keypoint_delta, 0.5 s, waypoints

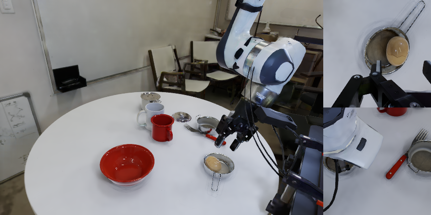R 219 399 506, -36 93 -11, -88 -38 -28, 64. Camera 491, 2 47 88, 100 -4 0

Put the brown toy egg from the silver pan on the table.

R476563493497498497505502500
